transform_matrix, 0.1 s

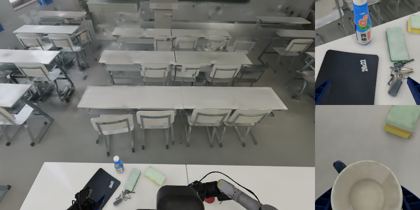R 280 -184 112, 7 71 -70, 100 -9 0, 78. L 237 418 245, 74 -30 -60, -38 -93 0, 102. Camera -65 54 1361, 69 -1 -72, 1 -100 2
right matrix: 0.062 0.996 0.069 0.280 0.699 -0.093 0.709 -0.184 0.712 0.004 -0.702 0.112; gripper: 0.078
left matrix: 0.557 -0.376 0.741 0.237 -0.226 -0.927 -0.300 0.418 0.799 -0.001 -0.601 0.245; gripper: 0.102

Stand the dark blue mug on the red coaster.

right matrix: 0.095 0.991 0.096 0.285 0.702 -0.136 0.699 -0.255 0.706 0.001 -0.709 0.112; gripper: 0.037
